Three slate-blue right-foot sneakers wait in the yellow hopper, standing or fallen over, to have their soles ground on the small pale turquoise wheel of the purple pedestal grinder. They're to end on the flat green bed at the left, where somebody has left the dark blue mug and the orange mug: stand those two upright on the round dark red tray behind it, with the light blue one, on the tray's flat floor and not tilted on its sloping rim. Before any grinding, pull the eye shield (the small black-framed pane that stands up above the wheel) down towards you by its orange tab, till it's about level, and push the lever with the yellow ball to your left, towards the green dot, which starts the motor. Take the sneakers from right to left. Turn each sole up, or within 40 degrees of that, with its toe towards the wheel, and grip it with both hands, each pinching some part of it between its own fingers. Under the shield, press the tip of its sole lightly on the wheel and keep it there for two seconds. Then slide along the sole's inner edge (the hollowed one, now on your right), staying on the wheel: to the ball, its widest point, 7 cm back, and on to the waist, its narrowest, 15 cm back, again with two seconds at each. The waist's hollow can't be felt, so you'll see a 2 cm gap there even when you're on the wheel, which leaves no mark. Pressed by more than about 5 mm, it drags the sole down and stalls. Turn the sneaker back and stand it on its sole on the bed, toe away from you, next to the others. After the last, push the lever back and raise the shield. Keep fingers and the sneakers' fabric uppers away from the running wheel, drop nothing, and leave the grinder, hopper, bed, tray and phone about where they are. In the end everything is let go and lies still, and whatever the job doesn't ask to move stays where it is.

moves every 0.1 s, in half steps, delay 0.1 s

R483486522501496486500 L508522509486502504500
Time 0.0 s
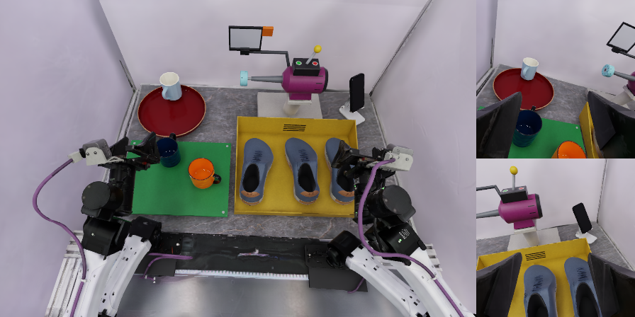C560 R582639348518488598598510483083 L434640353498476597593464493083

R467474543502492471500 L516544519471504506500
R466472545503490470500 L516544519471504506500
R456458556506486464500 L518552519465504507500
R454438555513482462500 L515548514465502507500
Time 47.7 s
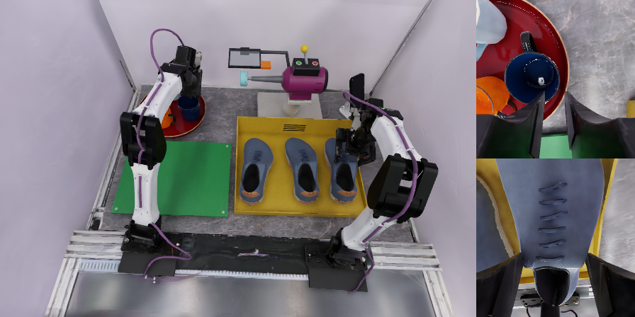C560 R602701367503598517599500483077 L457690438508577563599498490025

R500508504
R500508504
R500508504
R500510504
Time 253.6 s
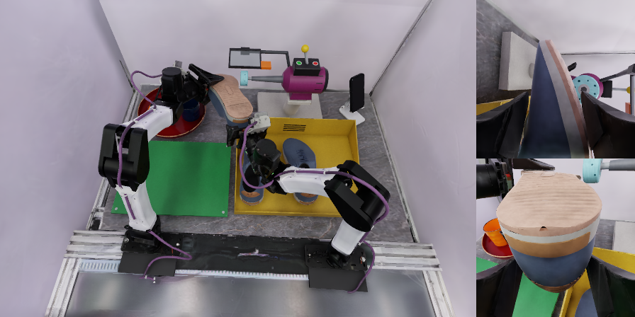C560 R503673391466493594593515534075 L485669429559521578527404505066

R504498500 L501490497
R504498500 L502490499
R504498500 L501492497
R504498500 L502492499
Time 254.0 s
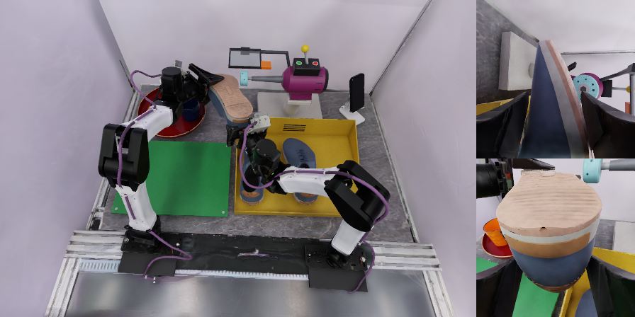C560 R503673391466493594593515534075 L485669429559521578527404505066

R503498501 L502492499
R504498500 L502492499
R503498501 L502492499
L501492497
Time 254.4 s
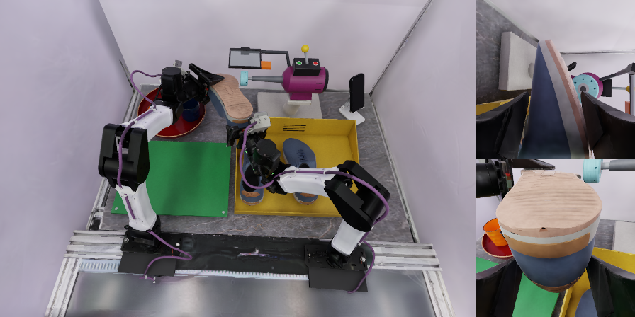C560 R503673391466493594593515534075 L485669429559521578528404504066

L501492497
L502494499
L502494499
L501494497
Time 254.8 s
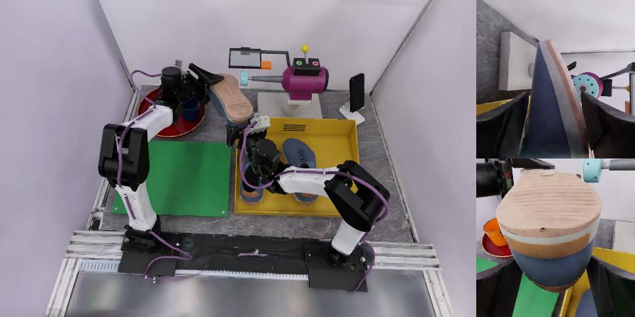C560 R503673391466493594593515534075 L485668429559520578528404504066

L499494498
L499494498
L500494500
L502494499
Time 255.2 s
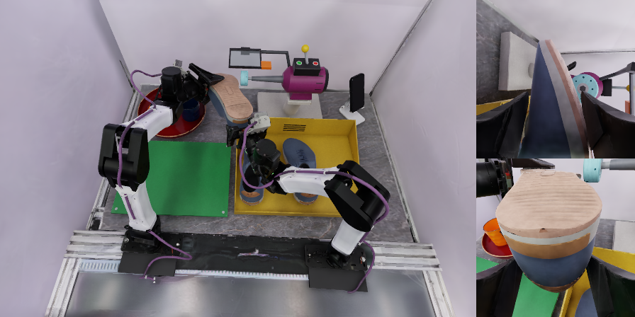C560 R503673391466493594593515534075 L485668429560520578528404504066

L500494500
L500494500
L499496498
L499496498
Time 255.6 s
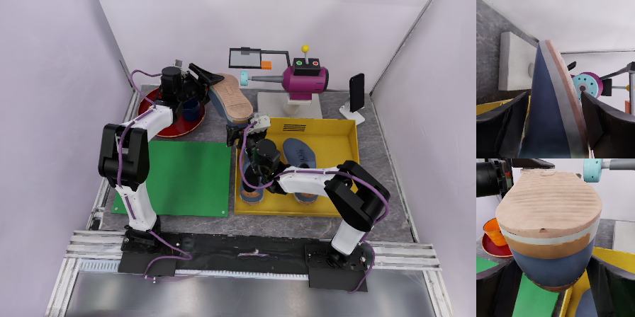C560 R503673391466493594593515534075 L485668429560520578528404504066

L500496500
L500496500
L499496498
L500496500
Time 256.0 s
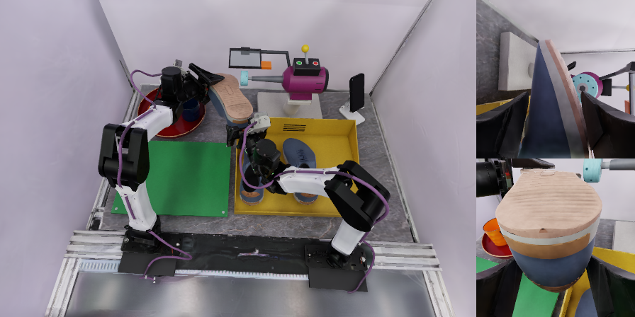C560 R503673391467493594593515534075 L485668429560520578528404503066

L500496500
R500498504 L498496504
R498500508 L497498506
R495500512 L495500512
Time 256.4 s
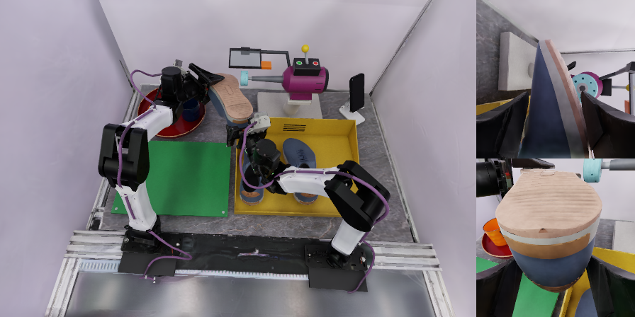C560 R503673391467493594593515534075 L485668429560520578528404503066

R496502516 L493500516
R493504520 L493502520
R493506523 L491504524
R493508527 L490508527
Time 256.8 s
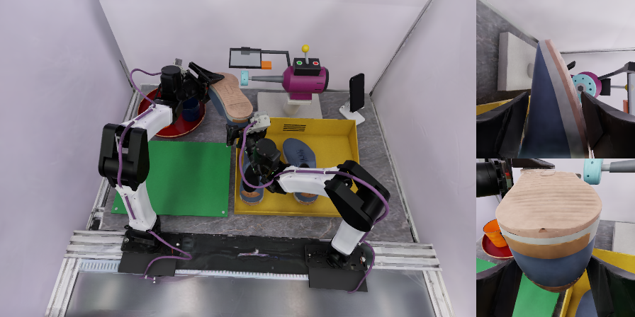C560 R503672391467492594593515534075 L485667430560520577528404503066

R493510527 L490510527
R493510527 L489510525
R493510527 L488510526
R494510529 L488508526
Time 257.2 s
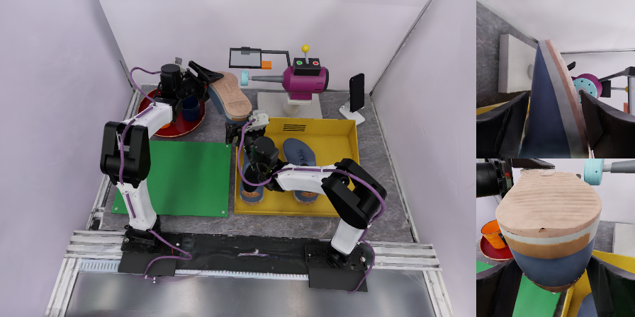C560 R502673393467493594593515533075 L484668432561520577528404503066

R494512529 L489510528
R494512529 L489510528
R494512529 L489512528
R494512529 L488512526
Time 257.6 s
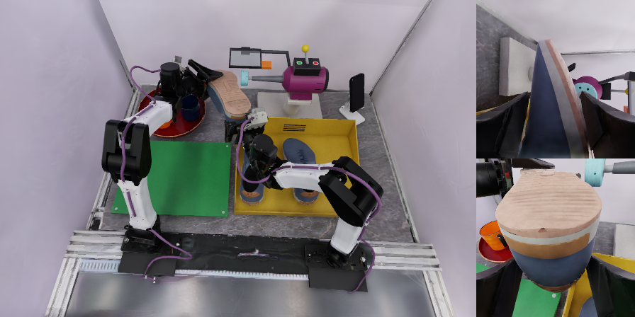C560 R501673395467492594593515533075 L484668434561519577528404503066

R494512529 L486510527
R495510526 L488510523
R496510521 L490510518
R499510517 L490510515
